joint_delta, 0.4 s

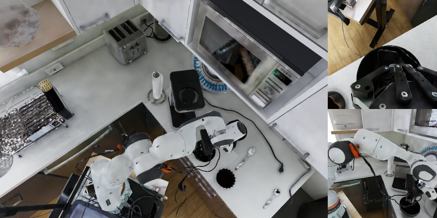R joints -45 30 -4 -87 6 90 11, 390 -409 305, -25 38 -89, 88 48 -4, 1. Camera 59 -294 1513, 38 15 -91, 36 -93 0

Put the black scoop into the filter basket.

R493519506528516486486499
